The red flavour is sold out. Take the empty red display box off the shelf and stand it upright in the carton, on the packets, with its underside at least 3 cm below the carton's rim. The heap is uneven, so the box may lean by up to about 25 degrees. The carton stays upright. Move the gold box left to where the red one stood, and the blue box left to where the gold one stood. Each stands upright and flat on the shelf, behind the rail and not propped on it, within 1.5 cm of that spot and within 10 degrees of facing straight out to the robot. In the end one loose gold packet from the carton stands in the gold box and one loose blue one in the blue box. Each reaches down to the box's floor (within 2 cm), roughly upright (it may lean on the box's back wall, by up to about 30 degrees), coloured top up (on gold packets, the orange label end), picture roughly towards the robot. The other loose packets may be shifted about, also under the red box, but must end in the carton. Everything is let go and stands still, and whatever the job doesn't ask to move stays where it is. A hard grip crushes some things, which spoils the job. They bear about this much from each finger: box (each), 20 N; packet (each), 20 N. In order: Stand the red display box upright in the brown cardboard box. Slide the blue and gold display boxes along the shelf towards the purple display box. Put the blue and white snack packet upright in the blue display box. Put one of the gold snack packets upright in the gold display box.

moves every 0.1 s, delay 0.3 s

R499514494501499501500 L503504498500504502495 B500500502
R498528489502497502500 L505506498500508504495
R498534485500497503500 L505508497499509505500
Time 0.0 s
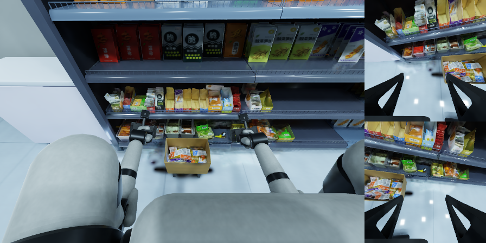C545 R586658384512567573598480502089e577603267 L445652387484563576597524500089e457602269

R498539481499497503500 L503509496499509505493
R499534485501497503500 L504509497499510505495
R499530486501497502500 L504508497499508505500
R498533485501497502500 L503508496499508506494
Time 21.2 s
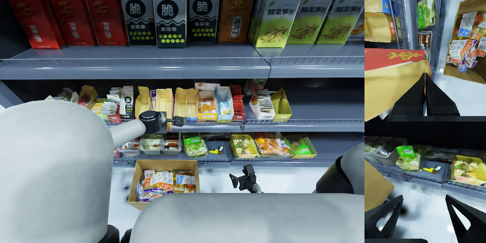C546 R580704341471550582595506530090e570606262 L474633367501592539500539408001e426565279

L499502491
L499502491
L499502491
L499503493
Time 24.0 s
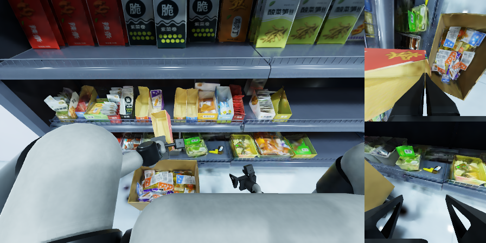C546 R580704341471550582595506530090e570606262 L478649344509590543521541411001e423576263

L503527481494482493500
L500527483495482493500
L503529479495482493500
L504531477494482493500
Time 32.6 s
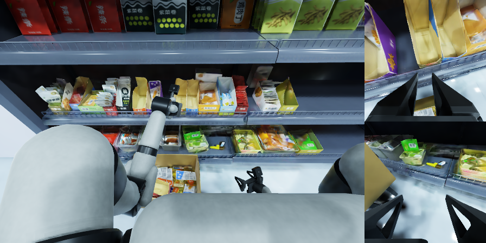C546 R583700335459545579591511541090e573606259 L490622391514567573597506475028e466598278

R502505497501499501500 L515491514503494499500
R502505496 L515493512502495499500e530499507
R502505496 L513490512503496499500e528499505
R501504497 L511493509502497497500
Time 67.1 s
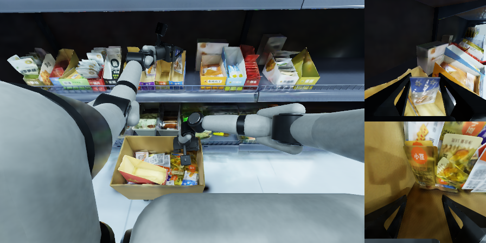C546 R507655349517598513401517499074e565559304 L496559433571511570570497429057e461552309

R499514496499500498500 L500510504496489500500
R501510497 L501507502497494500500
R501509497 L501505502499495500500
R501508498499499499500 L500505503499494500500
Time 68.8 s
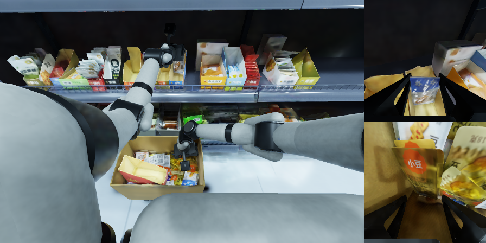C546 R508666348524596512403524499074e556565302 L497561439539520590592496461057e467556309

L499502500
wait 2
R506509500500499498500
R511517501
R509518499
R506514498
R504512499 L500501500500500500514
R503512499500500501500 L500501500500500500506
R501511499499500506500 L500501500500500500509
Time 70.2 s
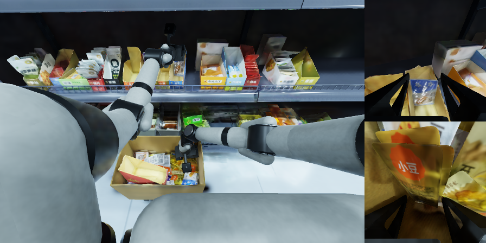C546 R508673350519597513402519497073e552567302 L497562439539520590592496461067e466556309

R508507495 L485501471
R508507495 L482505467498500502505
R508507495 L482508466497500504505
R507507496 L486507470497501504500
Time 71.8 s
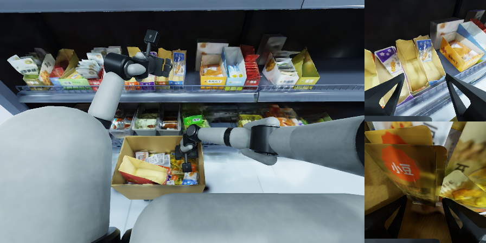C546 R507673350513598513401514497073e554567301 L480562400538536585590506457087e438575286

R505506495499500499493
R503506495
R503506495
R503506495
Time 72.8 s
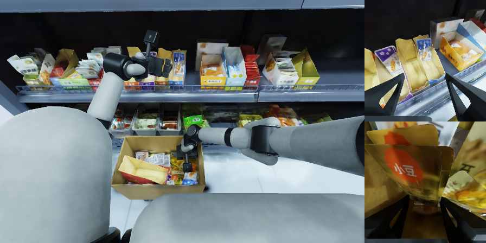C546 R508674350514598513401514497062e555567301 L479562399538536585590506457087e438575286

R504506495
R504506495
R503505495
R503506495
R503501494
R501497493
R501492493
R499489495499501499506
R499489498
R499490500501500499506
R501490502
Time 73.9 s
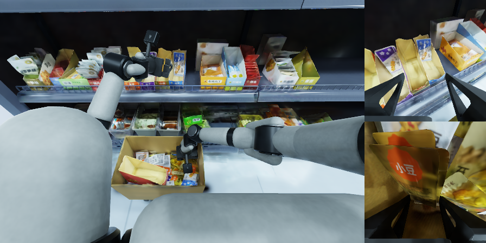C546 R508672347514598512401514497059e557567301 L479562399538536585590506457087e438575286

R501490503501501499506
R501491503
R501491503501500498506
R500491502
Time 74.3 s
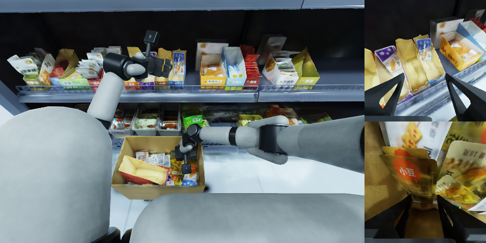C546 R506669346513599511401514496053e560566301 L479562399538536585590506457087e438575286

R501493503501500499506
R502497503
R504499503
R503499502
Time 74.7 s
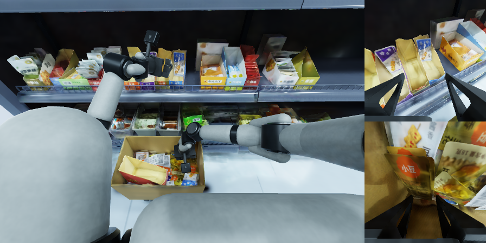C546 R505666346513598511401514496048e561565302 L479562399538536585590506457087e438575286

R502499502
R502498502
R501498502
R501499502
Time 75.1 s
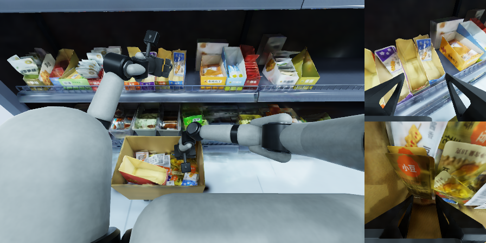C546 R506666346514598512401514496046e561565302 L479562399538536585590506457087e438575286

hold
hold
hold
R500501500500501500495
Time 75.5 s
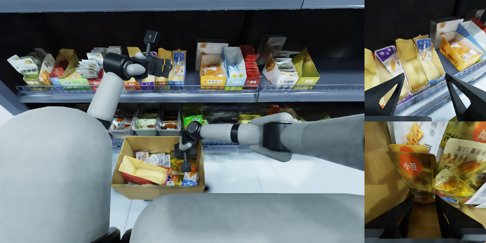C546 R506665346514598512401515497046e561564302 L479562399538536585590506457087e438575286

R500501500500500500495
R500501500500500500492
R500501500500500500492
R500501500500500500492
R499501499500500500492
R499501499500500500492
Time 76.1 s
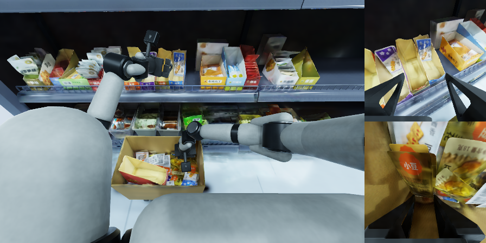C546 R506665346514598512401515497036e561564302 L479562399538536585590506457087e438575286

R500502500500500500492
R501502500500500500492
R500502500500500500492
R500501500500500500492
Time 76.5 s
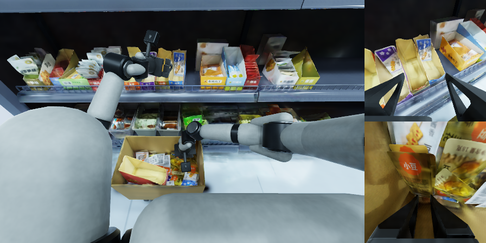C546 R506665346514598512401515497023e561564302 L479562399538536585590506457087e438575286

R500501500500500500494
R500502500500500500495
R500502500500500500495
hold
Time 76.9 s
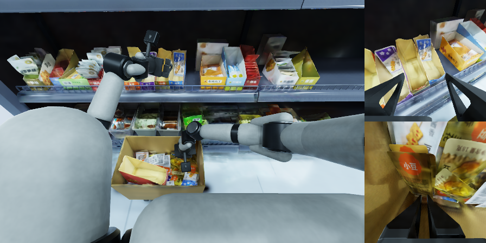C546 R506665346514598512401515497010e561564302 L479562399538536585590506457087e438575286

hold
hold
hold
hold
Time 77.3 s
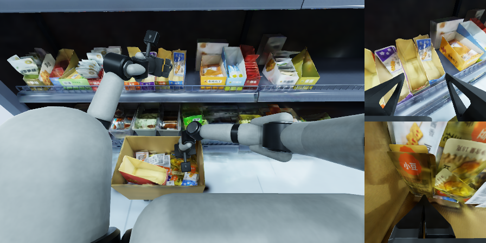C546 R506665346514598512401515497000e561564302 L479562399538536585590506457087e438575286

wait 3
R508501500500500492500
R515501499500500484500
R515500498500500480500
R510499498500500481500
R510500498500499481500
R511502496500499481500
R508509496500499489500
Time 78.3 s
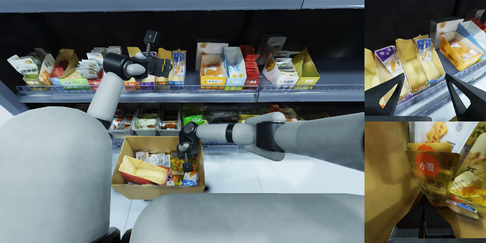C546 R513665347536593512407536499000e556564302 L479562399538536585590506457087e438575286

R505514497500499497500
R503515498
R501514499e487503497
R498512499e484502497
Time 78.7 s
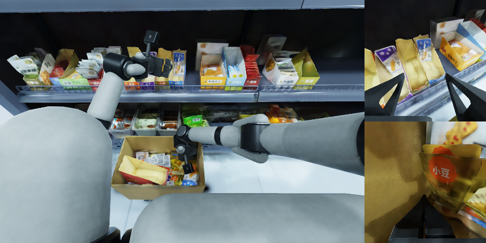C546 R519667346554583513416555499000e547565302 L479562399538536585590506457087e438575286

R498512499
R498509498
R498507497
R496503497
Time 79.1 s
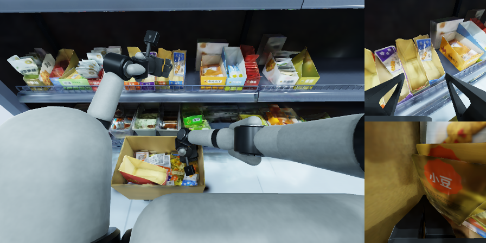C546 R520671347554583513416555499000e543566301 L479562399538536585590506457087e438575286

R496500497
R494497497
R491496497
R489495498
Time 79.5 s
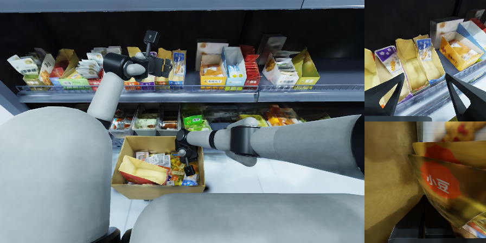C546 R520672347555583513417555499000e541566300 L479562399538536585590506457087e438575286

R489495499
R486491499
R484488499
R484487501500500508500
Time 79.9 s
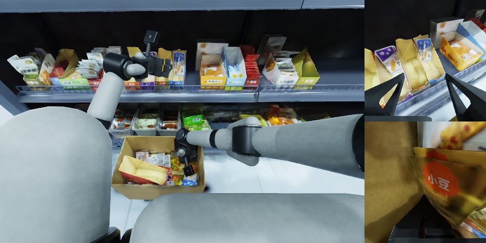C546 R519671346555583512417555498000e542566301 L479562399538536585590506457087e438575286

R488488504500500514500
R495491506500501517508
R498494507500501517508
R498498503499501515528
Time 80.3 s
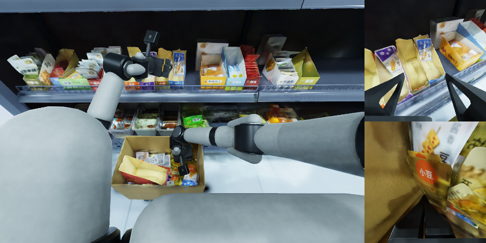C546 R511666345547587512412548497000e545564301 L479562399538536585590506457087e438575286

R496499502500500513523
R495499502500500513535
R495499502500501513523
R496499502499501512534
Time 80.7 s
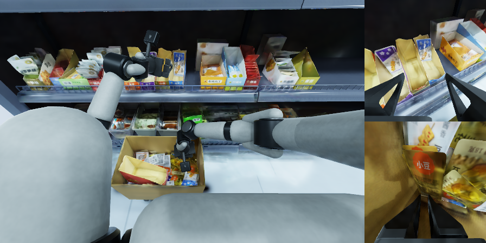C546 R509664346528595511404528497021e556562303 L479562399538536585590506457087e438575286

R495499502499501512522
R496499502500500508512
R499499501500500503500
hold
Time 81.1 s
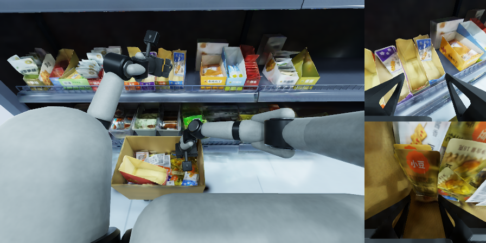C546 R507664347511599511401512497063e562562303 L479562399538536585590506457087e438575286

R498499501
R498499501
R498499501
R498499501
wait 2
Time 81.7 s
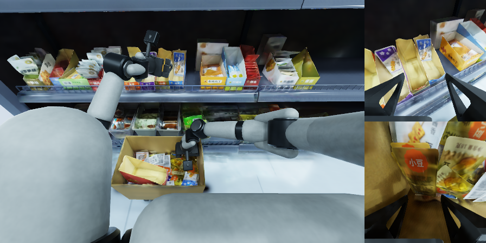C546 R507664347507599511400508498069e563562303 L479562399538536585590506457087e438575286

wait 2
R503509505502499500506
R505516509504497500506
R507518508504498499505
R506517502
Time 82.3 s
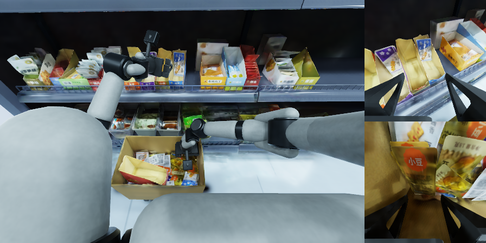C546 R506664347506599511400507497071e563562303 L479562399538536585590506457087e438575286

R507515501
R507515500
R506514500
R506514499
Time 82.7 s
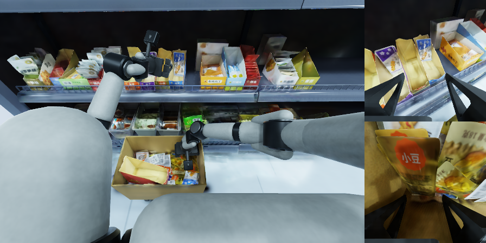C546 R506667350505599515400505495075e561563303 L479562399538536585590506457087e438575286

R506514499
R506514498
R506513498
R506513498
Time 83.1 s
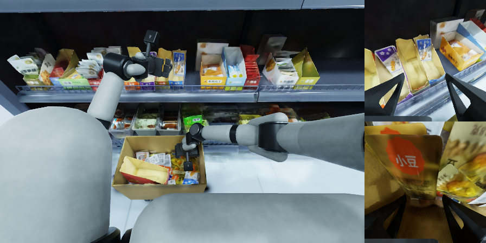C546 R506671351505599516400506495076e558565302 L479562399538536585590506457087e438575286

R505511498
R505510496
R505509495499500499495
R505508495499500499495
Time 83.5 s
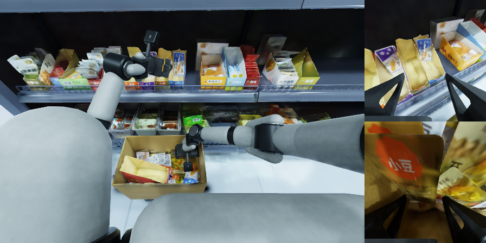C546 R506673351505599516400506495076e556566302 L479562399538536585590506457087e438575286

R505508495499500499492
R503508495499500499492
R503507495499500499492
R501507495
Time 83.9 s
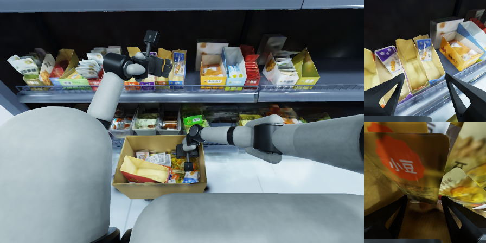C546 R507673352506598516400507495070e556566302 L479562399538536585590506457087e438575286

R501507494
R502507494
R501507494
R500507494499500500495
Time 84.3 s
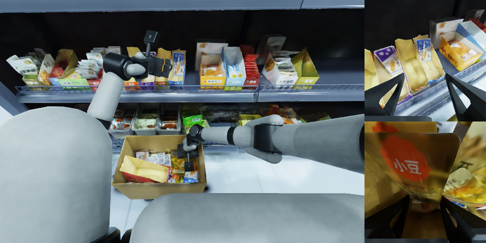C546 R507673352506598516400507495062e556566302 L479562399538536585590506457087e438575286

R500507495499500500495
R499507494499500500493
R500507494
R499507494
R499506494
R499507494499500500506
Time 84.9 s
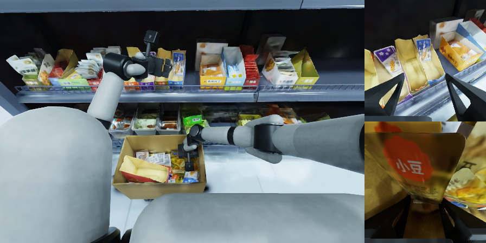C546 R508673352507598516400507495057e556566302 L479562399538536585590506457087e438575286

R499507494
R499507494
R499507494
R499507494
R498502493
R497498492
R495492491
R495486494
R495483493500500499494
R500482496501501498495
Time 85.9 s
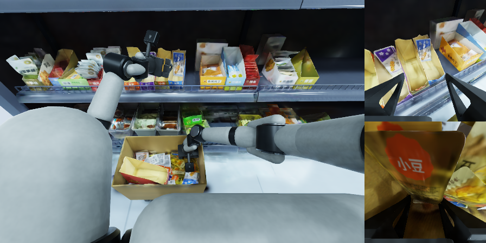C546 R508672351506599516400507495055e558565302 L479562399538536585590506457087e438575286

R505489501
R500500500500500500500
R500500500
hold
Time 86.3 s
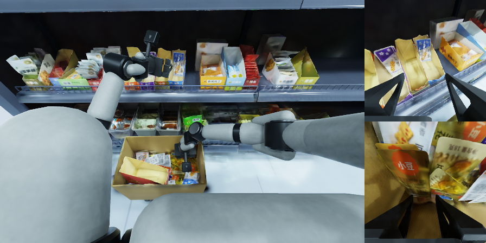C546 R503665348504599515400505494047e562563302 L479562399538536585590506457087e438575286

hold
hold
hold
hold
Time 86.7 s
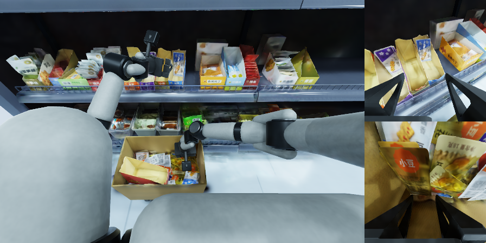C546 R504664348504599515400505495047e563562303 L479562399538536585590506457087e438575286

R505501499500500494495
R510502499501500489495
R510502499501500487492
R509502498500500486492
R510502498500500486492
R509502497500500487492
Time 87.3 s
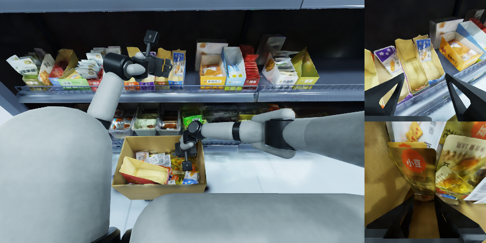C546 R507664348514598515401514495040e561562303 L479562399538536585590506457087e438575286

R509503496499500487492
R510503497499500486492
R509504496499500486492
R507504496500500486492
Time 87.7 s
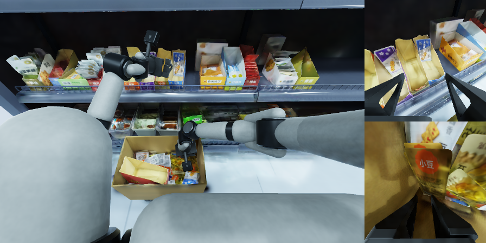C546 R511664348532593516406533496027e556562303 L479562399538536585590506457087e438575286

R508508497500499491492
R507513497500499497494
R507516499500499499495
R506517499500500500495
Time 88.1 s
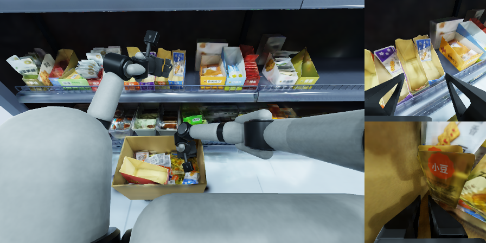C546 R516665347549586514413550497014e549563303 L479562399538536585590506457087e438575286

R499514498500500501495
R498513498
R496509498
R493506497
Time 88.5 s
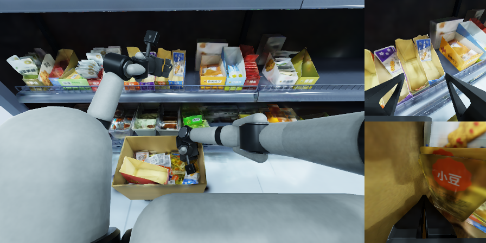C546 R520669347551585514415552497000e546565302 L479562399538536585590506457087e438575286

R490502498500499501506
R489501499
R489500499
R489500498
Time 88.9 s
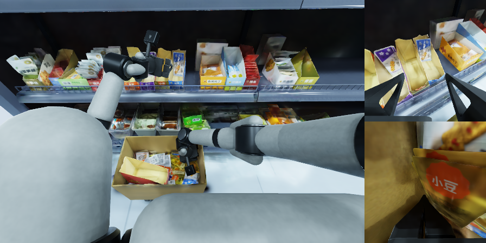C546 R519671347551585514415552497000e544566301 L479562399538536585590506457087e438575286

R489499497
R489497497
R491493497
R491489498
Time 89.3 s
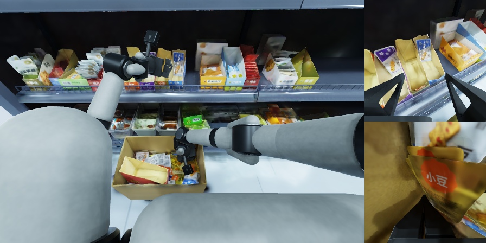C546 R516670347551585515414551497000e542565301 L479562399538536585590506457087e438575286

R491489500499499508500
R496490504500500514500
R501494507500501516514
R503497506500501515510
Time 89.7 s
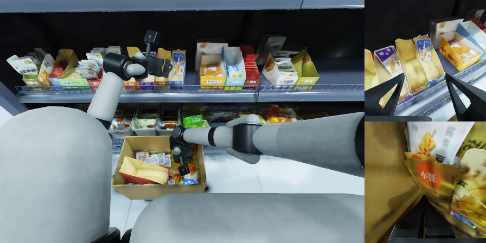C546 R510667345547587514413549494000e543564301 L479562399538536585590506457087e438575286

R498499503499500515528
R496499502499499514520
R497500501499499513534
R497501501499499513523
